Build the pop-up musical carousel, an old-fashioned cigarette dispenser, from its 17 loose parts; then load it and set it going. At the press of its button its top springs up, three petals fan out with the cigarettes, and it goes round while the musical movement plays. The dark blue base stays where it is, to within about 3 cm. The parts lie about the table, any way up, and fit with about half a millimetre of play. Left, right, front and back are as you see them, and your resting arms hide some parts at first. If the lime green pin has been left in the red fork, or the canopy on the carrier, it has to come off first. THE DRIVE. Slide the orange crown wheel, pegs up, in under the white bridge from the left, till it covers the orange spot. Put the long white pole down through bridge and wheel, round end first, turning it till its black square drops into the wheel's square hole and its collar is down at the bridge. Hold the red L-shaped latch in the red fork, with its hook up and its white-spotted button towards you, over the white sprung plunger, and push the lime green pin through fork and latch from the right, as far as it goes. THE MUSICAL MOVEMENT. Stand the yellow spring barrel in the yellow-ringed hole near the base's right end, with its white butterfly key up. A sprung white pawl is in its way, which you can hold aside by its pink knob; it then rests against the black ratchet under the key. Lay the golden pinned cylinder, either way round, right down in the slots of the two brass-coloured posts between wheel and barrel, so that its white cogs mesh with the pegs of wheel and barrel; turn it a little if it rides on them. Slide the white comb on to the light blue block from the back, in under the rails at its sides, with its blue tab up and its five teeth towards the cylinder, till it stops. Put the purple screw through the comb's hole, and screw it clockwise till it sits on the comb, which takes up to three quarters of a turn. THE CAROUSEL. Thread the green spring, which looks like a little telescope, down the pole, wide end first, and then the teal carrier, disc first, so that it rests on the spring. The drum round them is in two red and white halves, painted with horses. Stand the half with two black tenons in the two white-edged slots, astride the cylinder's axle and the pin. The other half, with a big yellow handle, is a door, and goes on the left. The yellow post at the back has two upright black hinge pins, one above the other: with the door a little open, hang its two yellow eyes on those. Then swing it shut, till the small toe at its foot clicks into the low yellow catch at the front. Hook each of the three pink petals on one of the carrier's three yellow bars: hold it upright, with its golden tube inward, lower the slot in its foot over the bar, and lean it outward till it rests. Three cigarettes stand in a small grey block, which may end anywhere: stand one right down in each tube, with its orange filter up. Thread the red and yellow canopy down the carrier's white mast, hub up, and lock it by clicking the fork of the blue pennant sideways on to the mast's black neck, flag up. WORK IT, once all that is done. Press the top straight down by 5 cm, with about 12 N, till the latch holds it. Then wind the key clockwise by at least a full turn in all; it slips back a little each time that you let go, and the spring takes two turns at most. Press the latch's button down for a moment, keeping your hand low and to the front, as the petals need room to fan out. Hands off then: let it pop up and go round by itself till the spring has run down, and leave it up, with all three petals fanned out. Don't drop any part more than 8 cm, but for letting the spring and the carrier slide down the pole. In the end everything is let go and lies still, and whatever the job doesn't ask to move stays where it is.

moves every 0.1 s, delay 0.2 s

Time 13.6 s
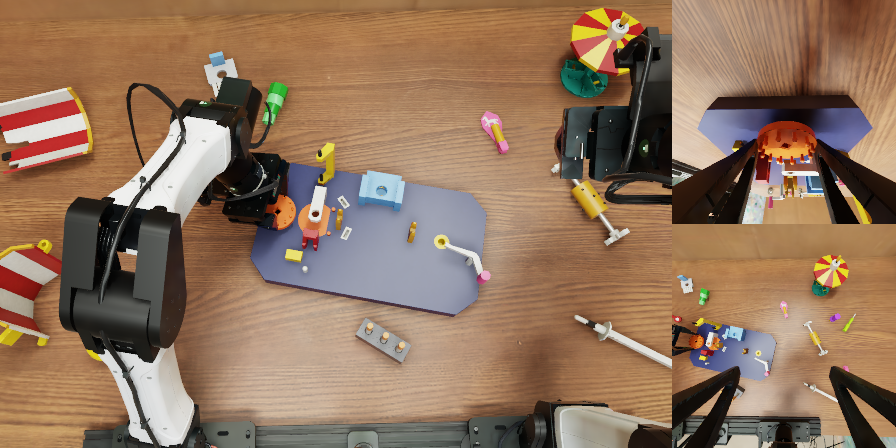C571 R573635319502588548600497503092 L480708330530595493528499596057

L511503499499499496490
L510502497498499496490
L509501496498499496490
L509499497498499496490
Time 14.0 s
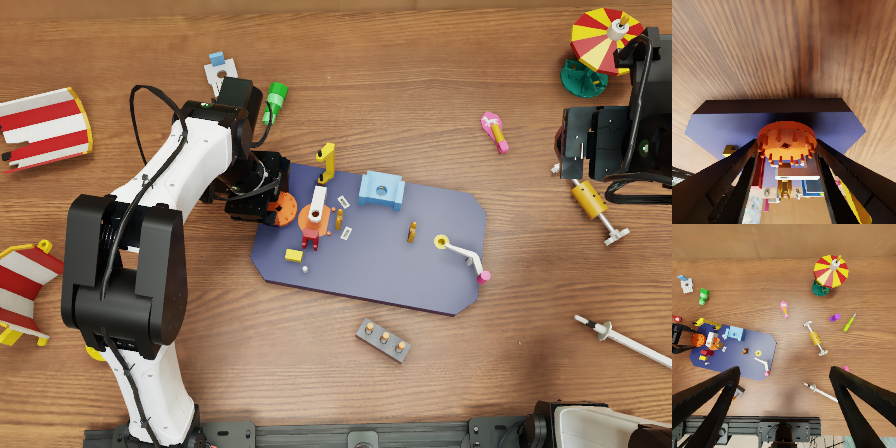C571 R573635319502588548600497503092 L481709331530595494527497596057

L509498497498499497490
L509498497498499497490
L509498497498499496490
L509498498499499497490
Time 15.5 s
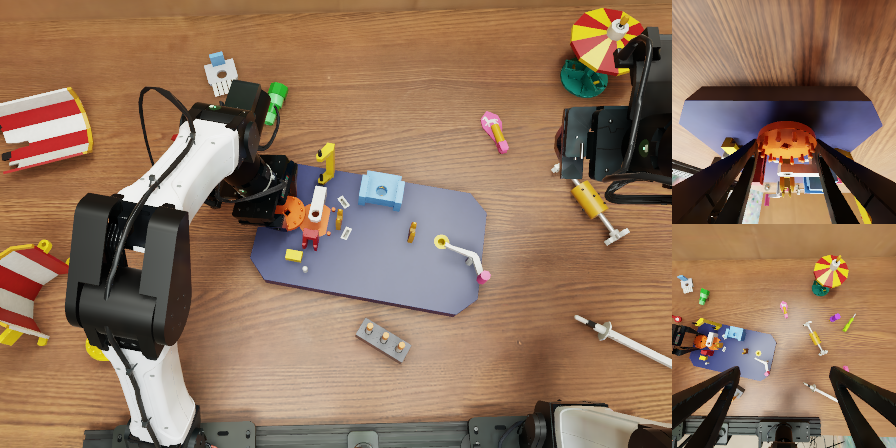C571 R573635319502588548600497503092 L485709329532594491526500596057

L499505503501500503490
L502505500500500503490
L501504500500500503490
L502504500501500503490
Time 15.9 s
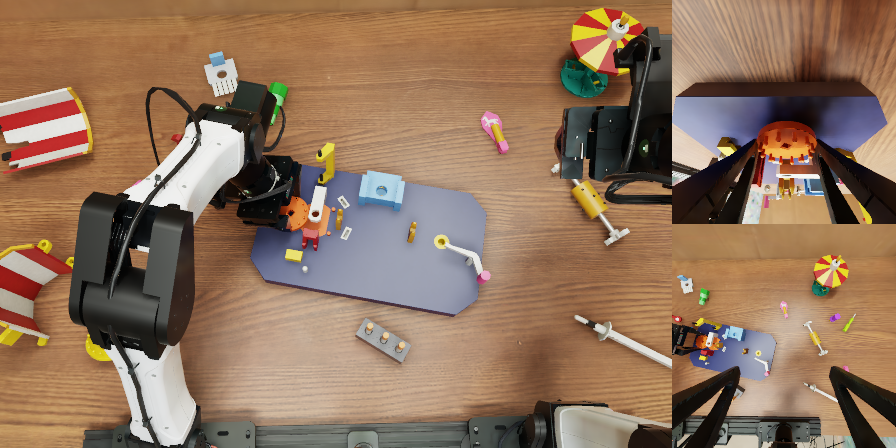C571 R573635319502588548600497503092 L486710329532594492526499596057

L503503501501500503490
L501503501501500503490
L500503501
L499504502
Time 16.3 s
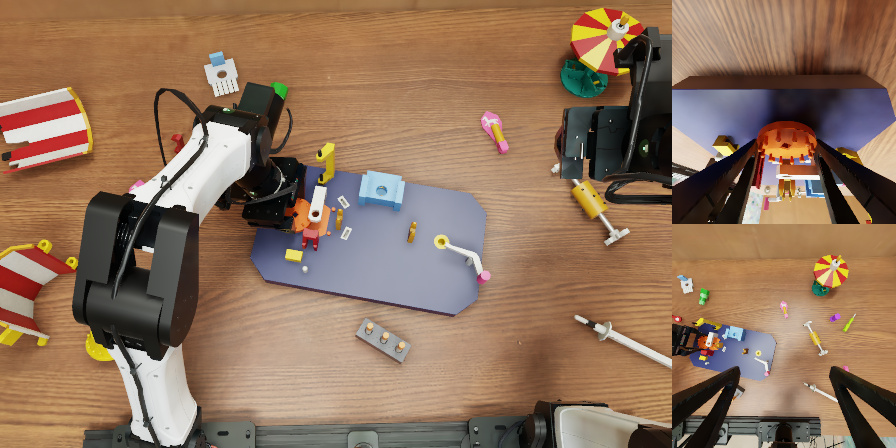C571 R573635319502588548600497503092 L487710328531595492527500596057

L498504502
L497504501
L497503501
L497503501
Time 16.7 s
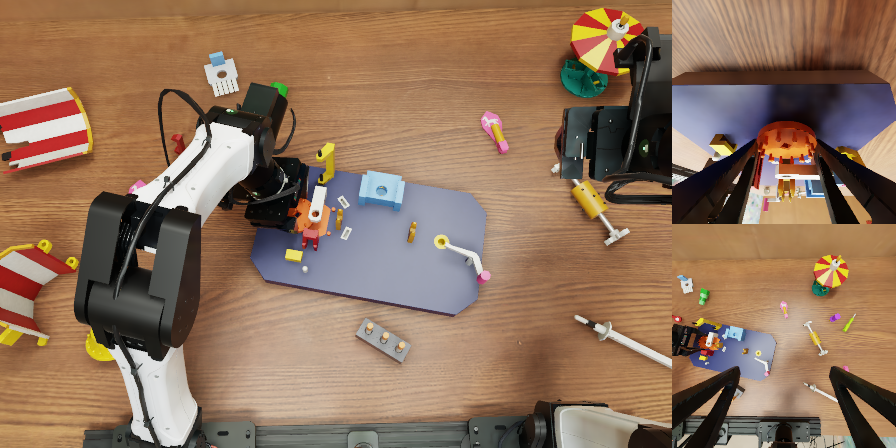C571 R573635319502588548600497503092 L488711329531595492526499596057

L497503501
L498503501
L498502501
L498501500
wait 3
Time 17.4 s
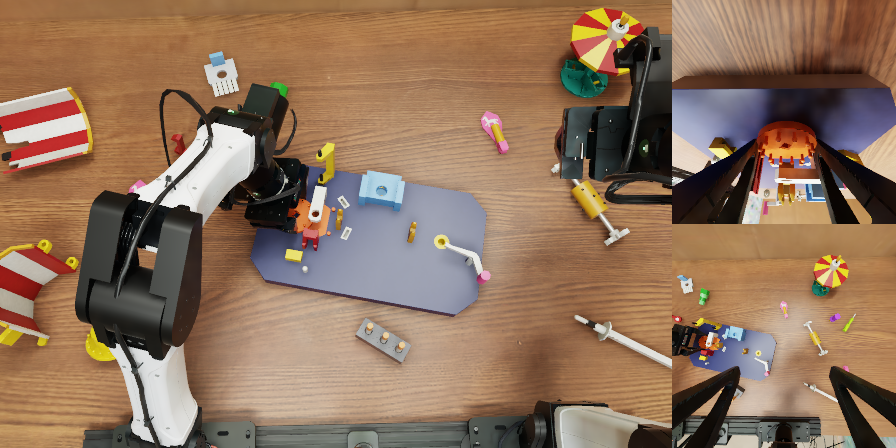C571 R573635319502588548600497503092 L487711329529595493527499596057

hold
L500500500500500500514
L500500500500500500509
L500500500500500500508
hold
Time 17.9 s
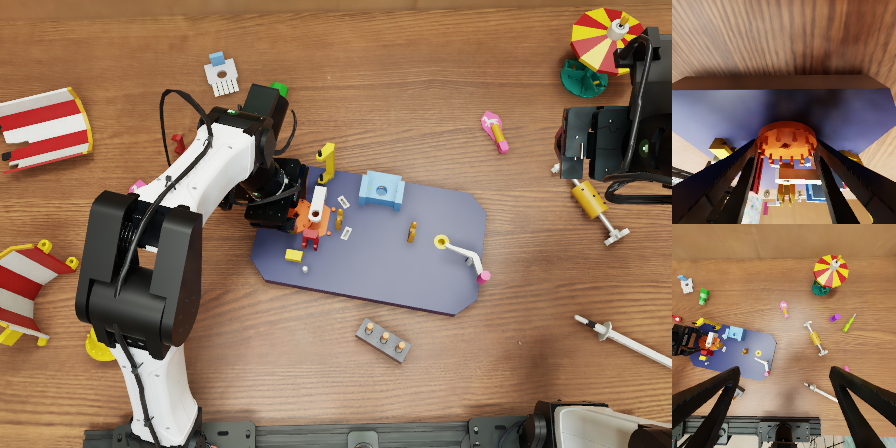C571 R573635319502588548600497503092 L487711329529595493527499596067

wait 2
L490500502
L481500503500499500500
L476499504
L472499505
L477499504500500500483
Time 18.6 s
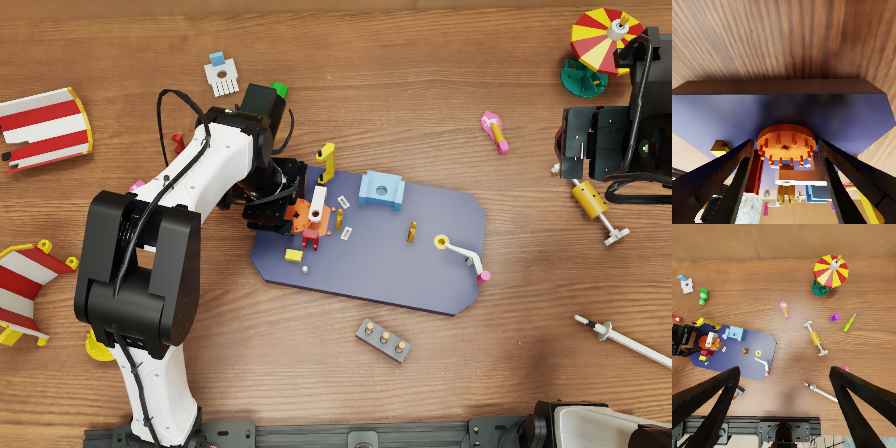C571 R573635319502588548600497503092 L484711330529595493526499597066

L482499502500501500483
L488499501500501500468
L491499501500501500476
L496499500500501500489
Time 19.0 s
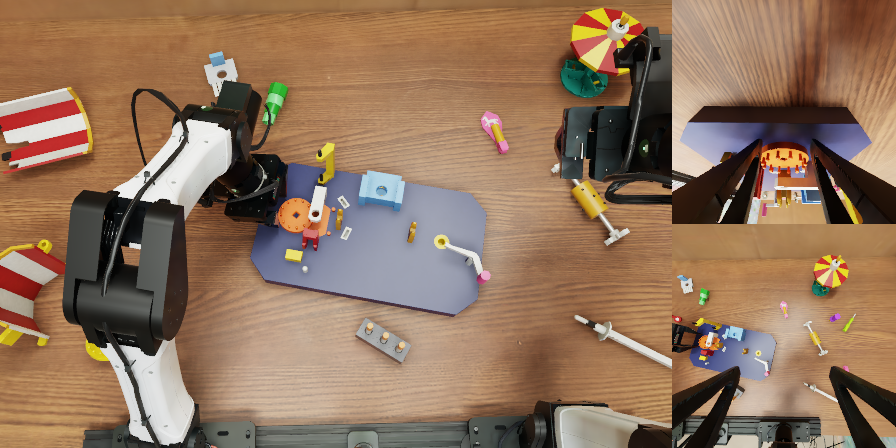C571 R573635319502588548600497503092 L479711331530595494525498597037

L500499500
L504499499
L508498498
L511499498
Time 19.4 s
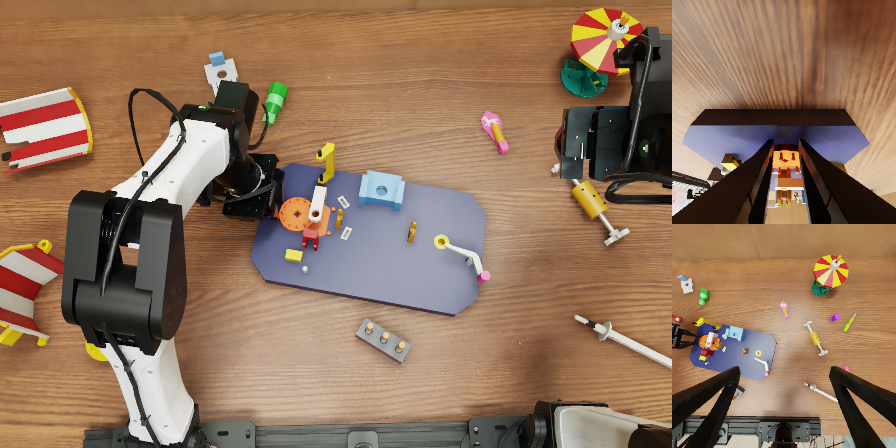C571 R573635319502588548600497503092 L479711331530595494525498597026

L514499497
L510498497
L509498498
L508498499
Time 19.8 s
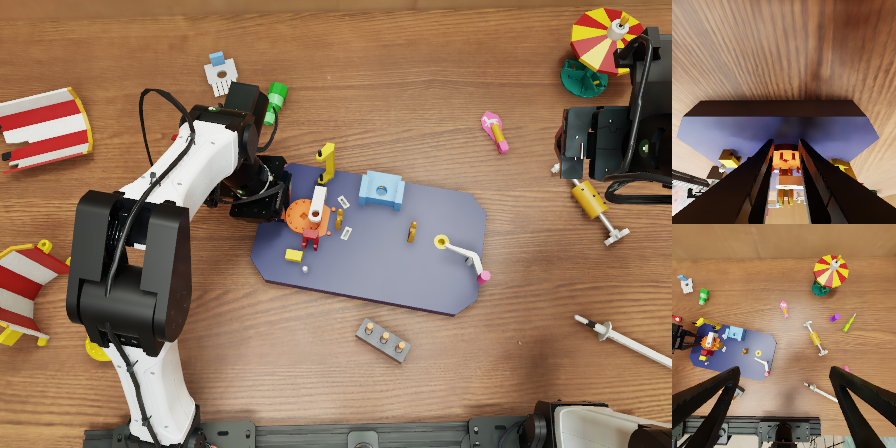C571 R573635319502588548600497503092 L483711330529595493526499596026

L509498499
L509498499
L509498499
L509498499
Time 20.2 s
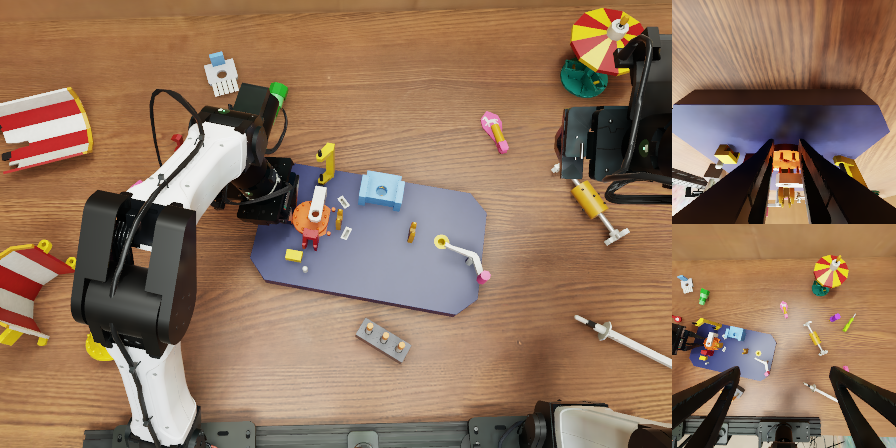C571 R573635319502588548600497503092 L485711329529595493526499597026

L507498499
L504498500
L503498500
L504498500
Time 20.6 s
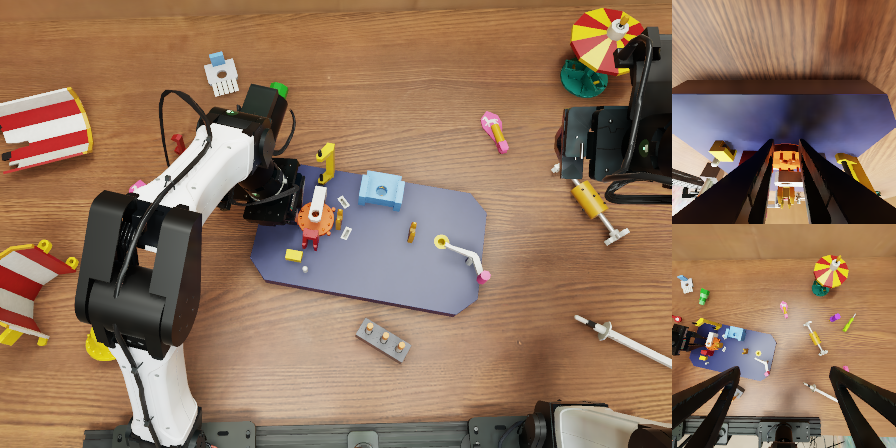C571 R573635319502588548600497503092 L487712329529596493526500597026

L504498500
L504498499
L504498500
L504498499
L504498499
R507509495496507502500 L498493500
R513517490493515504500 L493488500
R517526485490520506500 L489482502
R519530482489523507500 L487477503
R520529480489524507500 L486469503506503496500
